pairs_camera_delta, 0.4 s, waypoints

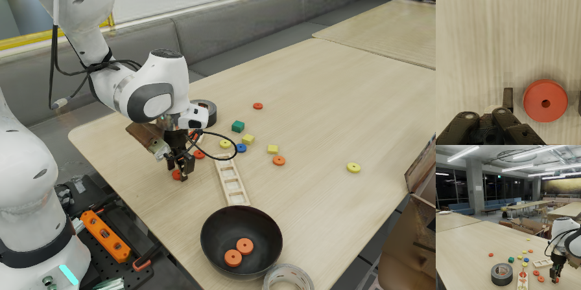R -113 77 862, -2 80 60, -66 -46 59, 54. Camera 602, 0 -79 -61

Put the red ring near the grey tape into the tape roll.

position x=+2 y=+1 z=+3 rotation rx=+0.6 ry=+0.4 rz=-0.8 grip=-53
